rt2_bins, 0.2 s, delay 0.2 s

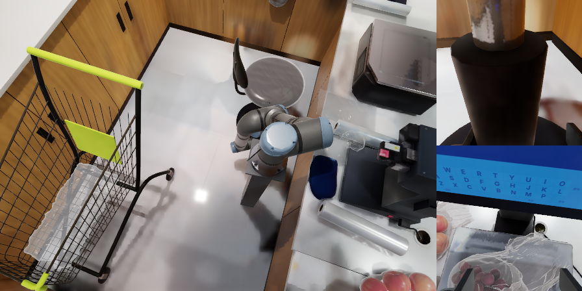R 380 -385 411, 48 1 -88, 1 -100 0, 87. L -1 944 -598, 18 87 -47, 98 -21 -1, 88. Camera -113 -96 1048, -9 39 -92, 97 23 0

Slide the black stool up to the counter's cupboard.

0 128 128 128 128 128 128 1 138 126 129 129 129 126 0
